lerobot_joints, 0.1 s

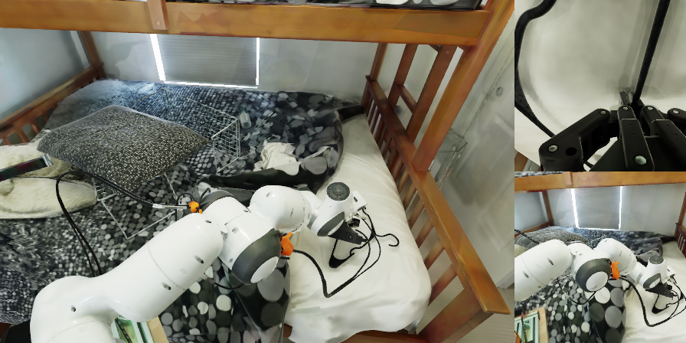R joints 2 67 4 -67 0 161 -30, 849 80 16, 43 9 -90, -49 86 -14, 7. Camera 162 -302 906, 43 63 -65, 82 -57 0
{"j1.pos": 1.9, "j2.pos": 66.9, "j3.pos": 4.3, "j4.pos": -66.7, "j5.pos": 0.1, "j6.pos": 161.1, "j7.pos": -29.6, "grip.pos": 8}

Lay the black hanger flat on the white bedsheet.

{"j1.pos": 1.8, "j2.pos": 66.7, "j3.pos": 4.3, "j4.pos": -67.2, "j5.pos": 0.4, "j6.pos": 161.2, "j7.pos": -29.4, "grip.pos": 35}
